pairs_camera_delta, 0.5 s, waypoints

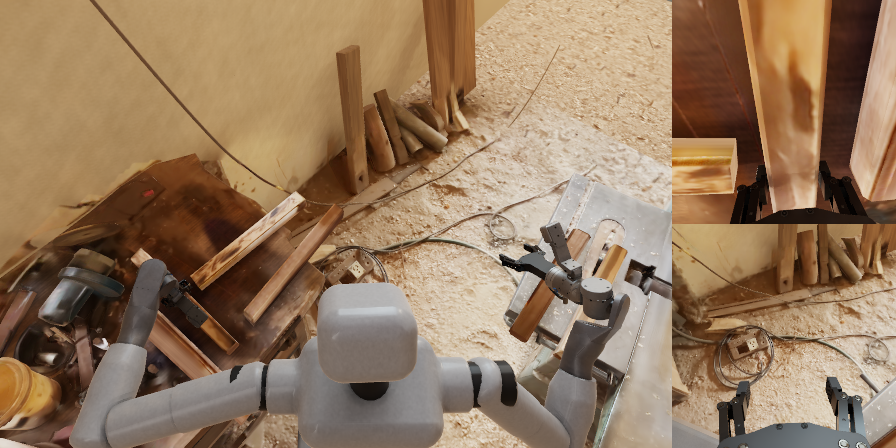R 493 78 1103, -29 -34 89, 92 -34 17, 72. L -466 220 1201, -13 36 92, -65 68 -35, 46. Camera 1194, -2 -53 -85

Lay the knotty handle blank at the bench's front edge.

L: position x=+10 y=+9 z=-7 rotation rx=+0.5 ry=-0.3 rz=-0.1 grip=-46
